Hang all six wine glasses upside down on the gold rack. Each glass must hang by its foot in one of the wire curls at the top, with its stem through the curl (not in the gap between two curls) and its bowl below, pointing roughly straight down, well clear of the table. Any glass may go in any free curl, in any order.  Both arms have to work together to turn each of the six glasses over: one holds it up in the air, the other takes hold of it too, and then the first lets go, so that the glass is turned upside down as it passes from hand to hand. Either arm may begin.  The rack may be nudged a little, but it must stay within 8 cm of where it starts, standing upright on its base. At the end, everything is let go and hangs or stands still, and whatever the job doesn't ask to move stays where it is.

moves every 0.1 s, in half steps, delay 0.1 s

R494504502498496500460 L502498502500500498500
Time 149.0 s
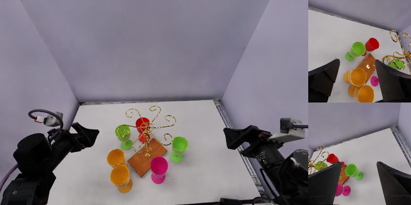C547 R569607314496509600593537501079 L431628326516526595591459496079

R490510504496494500460 L502496502500500496500
R463532512488478497461 L510484510501502484500
R437554521480462495487 L515474519501504474500
R405586526472444489492 L527460529502508460500
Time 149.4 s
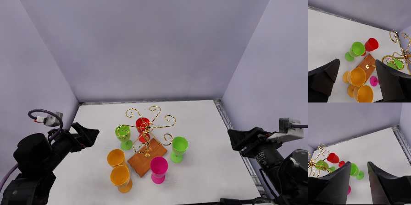C547 R564610315486513598592537509029 L432629327519528594588452497079

R389606525469434483500 L532442537502510450500
R376612507475428475500 L536420542507512442500
R372604490487426473500 L540404544509514438500
R369592468503426472500 L542398542507516434500
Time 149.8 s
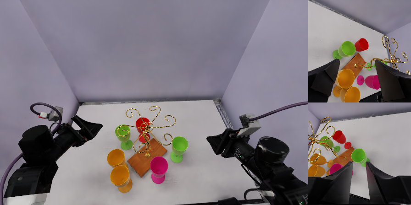C547 R548627316458532585589533532029 L436625332527527593575434497079

R374582458515428477500 L544396540505520432500
R378574451525432479500 L544394540501524430500
R386566451531438483500 L544394538501528430500
R382562453535444488500 L546392536497532432500
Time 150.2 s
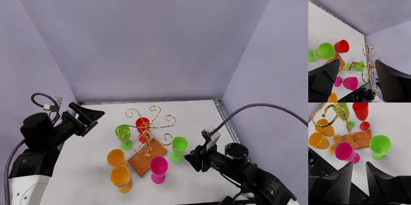C547 R526646305428539558568520570029 L443615341544519588545411497079

R378562455536446490500 L547392532495534434500
R369558474532458491500 L543394528493538438500
R362552492526466491500 L543392520495540440500
R375530517518482497500 L538406512496536452500
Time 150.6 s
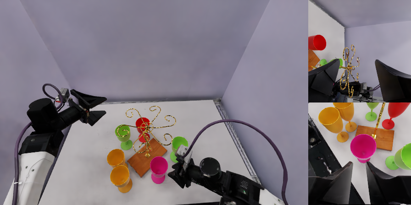C547 R509659298419542542549509587029 L449607348559512580519402500079

R391512525514492503500 L530420505498532462500
R429484525512500511500 L522434495503522474500
R451456518513500517500 L516444491507516484500
R467442515513500519500 L511456488508510492500
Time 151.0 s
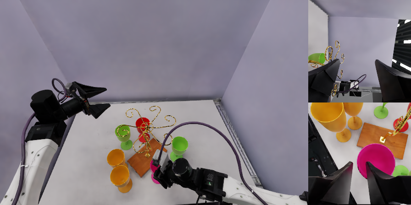C547 R498667300421547539547505588029 L452600350568505573502400505079

R475448511511500517500 L506464490508508496500
R482460507509500512500 L504468492510506498500
R484468505508500510500 L504472494510504500500
R486470505508500508500 L504472494510504500500
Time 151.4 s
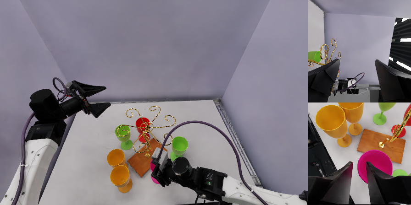C547 R496665301420544540547505588029 L452598349569503572500400503079

R486470503508500508500 L504478494508504500500
R488474503506500506500 L502486496
R492480502506500506500 L500496498
R496490502
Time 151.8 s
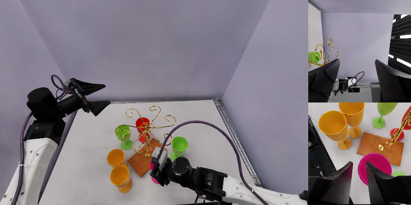C547 R495662301418541541546504588029 L452596349570501571501400500079

hold
hold
R502504498
R502504498
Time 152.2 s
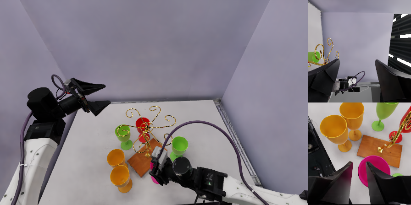C547 R495662301418540541547504588029 L453596349571501571501400500079

R502504498
R502504498
R502504498
R502504500
R502504500
R502504500
R502506500
R502508500
R502518498
R502526498
R502534498
R500536498498498498500
R498534498
R496534498
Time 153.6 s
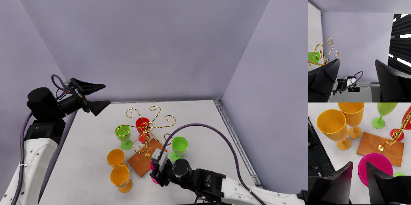C547 R495666301418540541547504588029 L453596349571501571501400500079

R498534498
R498530498
R496520498
R496514498
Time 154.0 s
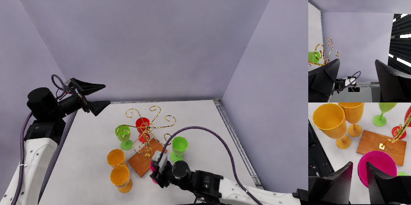C547 R495669301418541541547504588029 L453596349571501571501400500079

R496512498500498500472
R498512498498498498472
R498512498498498498483
R500516496496498496494
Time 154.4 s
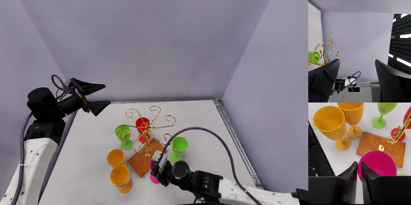C547 R495669301418539542547503588007 L453596349571501571501400500079

R500516496496498496494
R502516496496498496495
R502516494
R504516494
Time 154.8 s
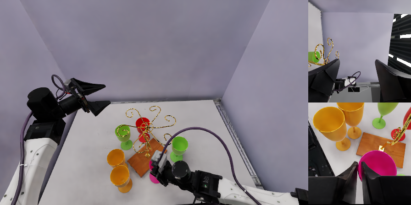C547 R494669302418539542546503589006 L453596349571501571501400500079

R504516494
R504516494
R504516494
R504516494
R504508496
R504498496
R506474496
R506450496
R506438496
R504424502
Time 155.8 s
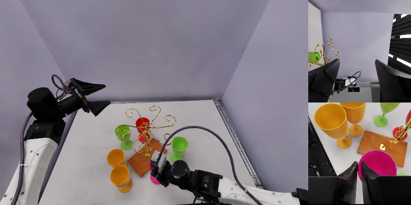C547 R496669300420546538545503589006 L453596349571501571501400501079

R498424506504504508495
R492424510507504514495
R489428512509504516495
R487428513511504519495
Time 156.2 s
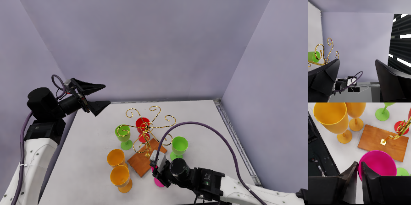C547 R497669299422550537545504589006 L453596349571501571501400501079

R483424513511504521495
R483424515511504521495
R485428513511504521495
R489446512509504516495
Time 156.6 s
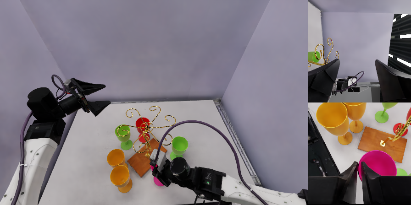C547 R496662300419544538544504590006 L453596349571501571501400501079

R494472508506504510495
R496490508504504504495
R496498506
R496500504
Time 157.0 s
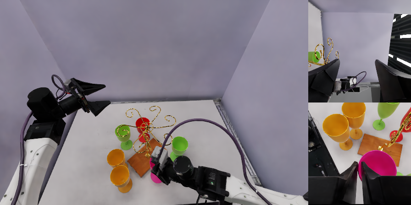C547 R495659300418541540546504589006 L453596349571501571501400501079

hold
hold
hold
hold
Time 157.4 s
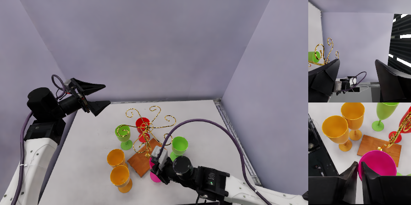C547 R495659301418541541546503589006 L453596349571501571501400501079

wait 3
R500494494500496502495 L502500498
R501490488500492504495 L504500498
R504464462501476514495 L510498490500504500500
R505438436503462524495 L515498485500506502500
R508408406510442534495 L523498477502510502500
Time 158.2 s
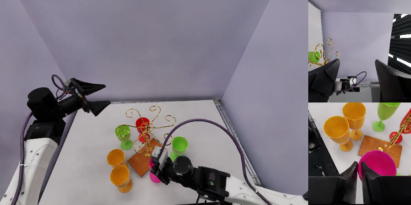C547 R495653297413534535539506592006 L453596348571501570500400501079

R511400388516430539495 L527496469502512502500
R507406386528424539495 L530494463504514502500
R503416388536422540495 L532494459506516502500
R496426400550426538495 L530496461504516502500
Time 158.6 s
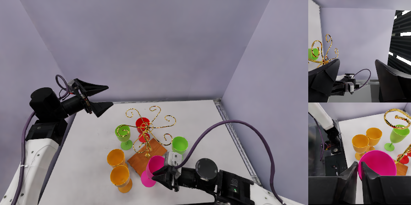C547 R497636285401511512512501599006 L457596345574501567501400501079

R494432410560432539495 L528500463504516502500
R491432426572442543495 L525504467502514502500
R491434438580450548495 L523506469502514502500
R492440454586462550495 L523508469502514502500
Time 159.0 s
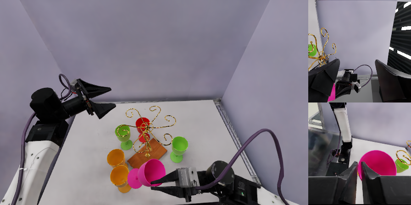C547 R496623275402490485488472595006 L461594341578500562501400499079

R493442468590472550495 L523510471502512502500
R497446486592488552495 L523510471500512502500
R500450500592502552495 L523512473500512502500
R505456520590518552495 L521512473500514502500
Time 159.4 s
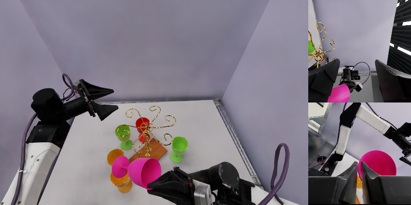C547 R495612271409474468495430571006 L464593338582499558501400498079

R510456534586530550495 L523514473500514502500
R517462561578548545495 L525514471500514502500
R522468581570562541495 L529514469500516502500
R527476607555576534495 L539516468500520502500
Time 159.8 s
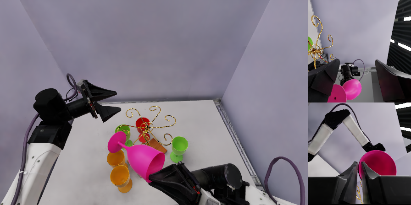C547 R497605276411464471521413544006 L467593335585499553501400497079

R528482629541586530495 L549516468498522502500
R514490629517572521495 L567520473498526502500
R499498618497554512495 L579522479496526502500
R490508586490532504495 L562524493496520502500
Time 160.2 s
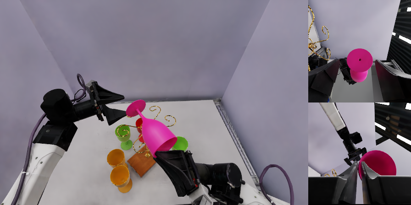C547 R498600292411454494544413521006 L477594329591500541501400498079

R492504554490518502495 L542518506498510500500
R503494528494510502495 L516506509
R511484515498506506495 L504500508
R511488513500506504495 L500498506
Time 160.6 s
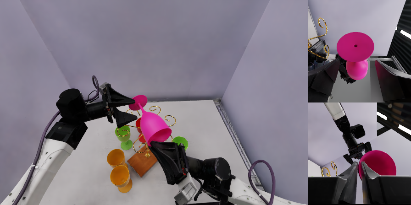C547 R496602297411454501545413522006 L482596329593501536501400501079

R509496512 L500500506
R507500512 L500500506
R507502512 L500502506
R506502510 L500502504
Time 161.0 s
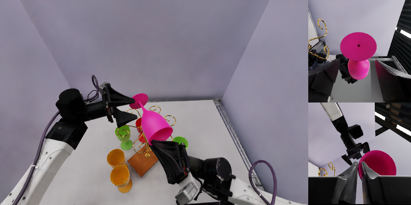C547 R496601298411454502545414522006 L482596329593500536501400500079

R504502506 L500504504
R502502504 L500506504
R500504502 L500506502
R498506502 L500508502
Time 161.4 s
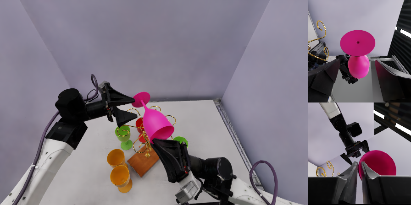C547 R497601299412453503546414521006 L482595329593500537500400498079

R498506500 L500508502
R496506500 L500506502
R496506500
R498504500
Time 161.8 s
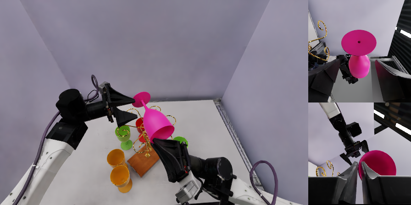C547 R497601299412454504546414521006 L482596329593500537500400499079

hold
hold
hold
hold
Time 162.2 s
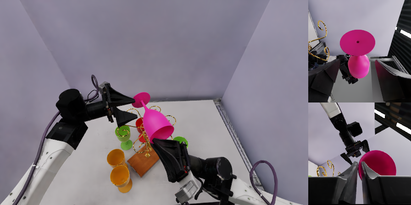C547 R497602299411454504546414522006 L482596330593500537500400499079

hold
R498500496500498500495
R496500492
R491500478500492500495
R485500467500488500495
R482500453500482500495
R480500449500482500495
R486500457500484500495
R488500465500488500495
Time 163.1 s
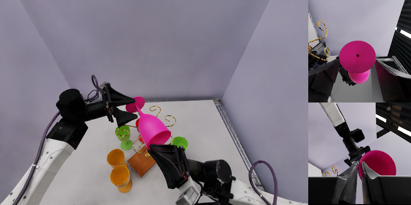C547 R494602292411454496544414525006 L482596330593500537500400499079

R493500480500492500495
R495500484
R496500490
R496500490
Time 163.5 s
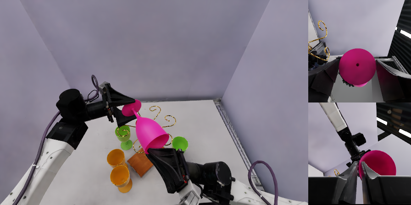C547 R493602290411454494543414526006 L482596330593500537501400499079

R498500492
R498500492
R498500494 L500500498500500500483
R498500494 L500500498500500500483
L500500500500500500488
L500500500500500500488
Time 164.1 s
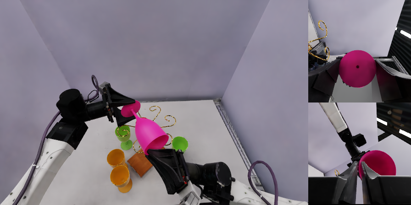C547 R493602290411454494543414527006 L482597330593500537501400499074

L500500500500500500488
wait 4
R500500498500498500523
R500500498500498500523
R500500498500498500520
